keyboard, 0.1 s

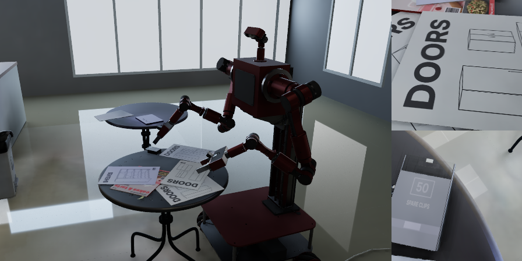R -236 797 2024, -59 79 16, 27 0 96, 88. L 29 780 1600, -84 51 19, 22 0 98, 87. Camera 873, 0 34 94, 100 0 0

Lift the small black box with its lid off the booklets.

R> a1 s12 e3 l1 x2 L> a1 f1 w25 k1 e4 l1 x1
